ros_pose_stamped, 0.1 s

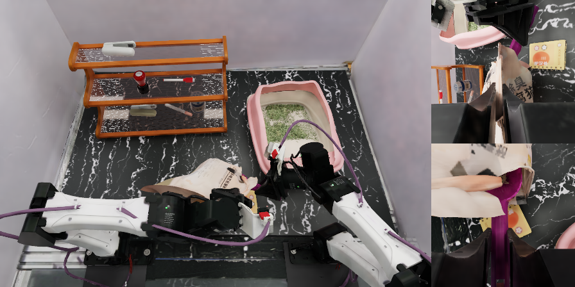R 162 -113 126, 19 88 -44, 91 -33 -26, 20. L 100 -38 238, 54 -66 -52, -72 -5 -69, 6. Camera -166 10 934, 51 1 -86, 0 -100 -1
right_pose: {position: {x: 0.1618, y: -0.1129, z: 0.1260}, orientation: {x: -0.732, y: -0.432, z: -0.358, w: 0.387}}
right_gripper: {position: 0.0204}
left_pose: {position: {x: 0.0995, y: -0.0378, z: 0.2376}, orientation: {x: -0.532, y: 0.689, z: -0.492, w: 0.013}}
left_gripper: {position: 0.0062}

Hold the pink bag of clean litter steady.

right_pose: {position: {x: 0.1771, y: -0.1113, z: 0.1292}, orientation: {x: -0.674, y: -0.492, z: -0.397, w: 0.383}}
right_gripper: {position: 0.0000}
left_pose: {position: {x: 0.1001, y: -0.0357, z: 0.2348}, orientation: {x: -0.529, y: 0.695, z: -0.486, w: 0.023}}
left_gripper: {position: 0.0000}
